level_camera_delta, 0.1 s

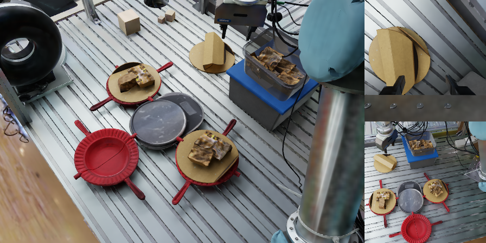R 183 628 789, 0 100 0, 99 0 -12, 66. Camera 729, 2 81 59, 100 -2 0

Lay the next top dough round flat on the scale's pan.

R500516500500500500459
